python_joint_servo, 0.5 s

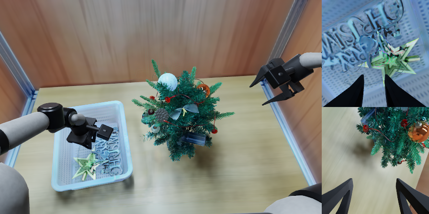R joints -74 65 -77 -63 25 -54 -69, 434 -305 382, 3 54 -84, 82 46 33, 57. L joints -42 45 -61 -82 -17 6 -61, 444 218 108, -5 -14 -99, -96 28 1, 27. Camera -17 -12 882, 63 -3 -78, -3 -100 1
right.servo_j([-1.294, 1.128, -1.349, -1.103, 0.433, -0.939, -1.209])
right.gripper.move(0.057)
left.servo_j([-0.728, 0.791, -1.059, -1.428, -0.301, 0.097, -1.064])
left.gripper.move(0.027)

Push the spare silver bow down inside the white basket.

right.gripper.move(0.059)
left.servo_j([-0.668, 0.731, -1.040, -1.341, -0.364, 0.068, -1.008])
left.gripper.move(0.028)
